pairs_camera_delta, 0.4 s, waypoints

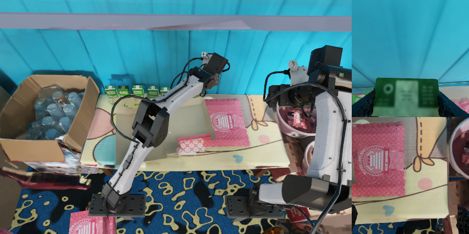R 356 -54 683, 1 9 100, 100 4 -1, 94. L 137 -190 931, 10 -31 95, 99 6 -8, 49. Camera 854, 1 -55 -83

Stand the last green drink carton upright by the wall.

R: position x=+0 y=+0 z=+0 grip=+1 | L: position x=+33 y=-3 z=+31 rotation rx=-0.2 ry=-2.6 rz=+1.1 grip=-6
